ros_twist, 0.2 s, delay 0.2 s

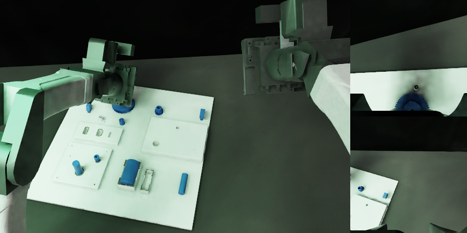R 330 -249 215, 72 1 -69, 0 -100 -2, 70. L 497 57 34, 66 -26 -71, -36 -93 0, 46. Camera -121 -8 717, 62 -8 -78, -13 -99 0

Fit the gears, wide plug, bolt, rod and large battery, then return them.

right_twist: {linear: {x: 0.000, y: 0.000, z: 0.000}, angular: {x: 0.00, y: 0.00, z: 0.00}}
right_gripper: {position: 0.069}
left_twist: {linear: {x: 0.000, y: 0.000, z: 0.000}, angular: {x: 0.00, y: 0.00, z: 0.00}}
left_gripper: {position: 0.002}
